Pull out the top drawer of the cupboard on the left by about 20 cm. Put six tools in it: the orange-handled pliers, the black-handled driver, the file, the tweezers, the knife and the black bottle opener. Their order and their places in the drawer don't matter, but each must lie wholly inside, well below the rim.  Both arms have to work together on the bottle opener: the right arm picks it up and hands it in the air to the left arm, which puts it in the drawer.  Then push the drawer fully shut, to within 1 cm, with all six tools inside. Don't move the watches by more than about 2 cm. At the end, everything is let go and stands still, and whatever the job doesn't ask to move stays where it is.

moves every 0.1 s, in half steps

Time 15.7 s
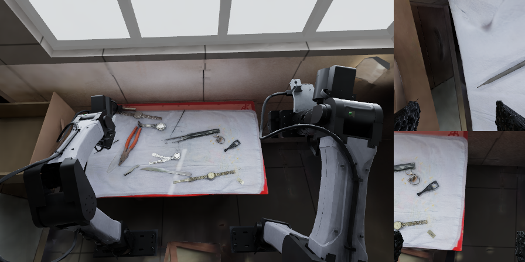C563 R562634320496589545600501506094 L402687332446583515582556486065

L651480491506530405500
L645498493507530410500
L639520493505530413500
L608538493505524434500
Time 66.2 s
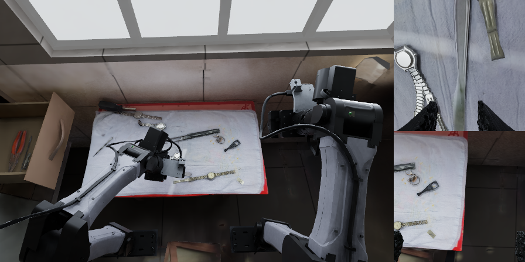C563 R562634320496589545600501506094 L469695306516597516488518402036

hold
hold
hold
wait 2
L499512504494502504500
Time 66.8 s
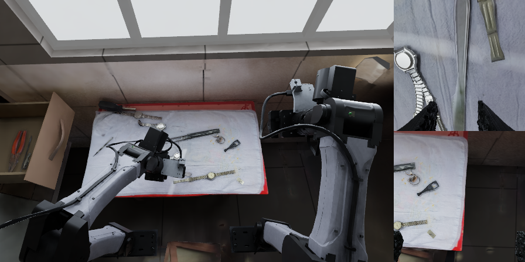C563 R562634320496589545600501506094 L469696306516597515488517402036

L499522508490504505500
L500534513487504508500
L502528520489504507500
L504516527494504506500
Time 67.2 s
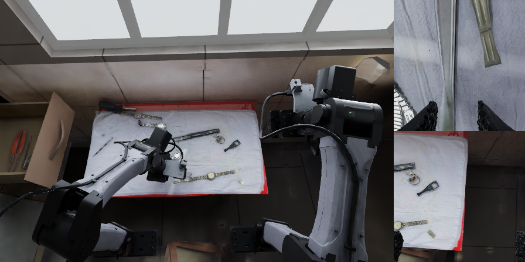C563 R562634320496589545600501506094 L469703305512599505488506401036

L504508527497504503500
L503506524499504504500
L502506520499504504500
L500506519499504504500
